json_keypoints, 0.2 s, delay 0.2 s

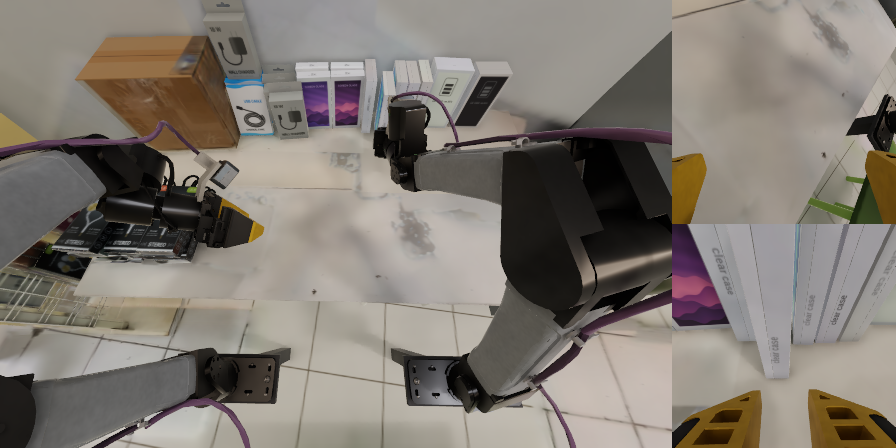R 552 -128 96, 89 -2 -46, -2 -100 1, 23. L 269 175 149, 14 -76 -63, -56 -59 58, 92. Camera 84 3 525, 43 2 -90, 1 -100 -2
{"right": {"points": [445.7, -124.7, 151.1, 552.6, -106.1, 95.6, 551.6, -149.2, 95.9]}, "left": {"points": [251.8, 266.4, 224.9, 237.7, 142.0, 182.1, 300.6, 207.4, 116.9]}}

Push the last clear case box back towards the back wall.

{"right": {"points": [467.6, -118.1, 107.0, 579.1, -107.4, 61.5, 578.0, -137.1, 61.5]}, "left": {"points": [251.8, 266.4, 224.8, 237.3, 141.6, 182.2, 300.8, 207.8, 116.3]}}
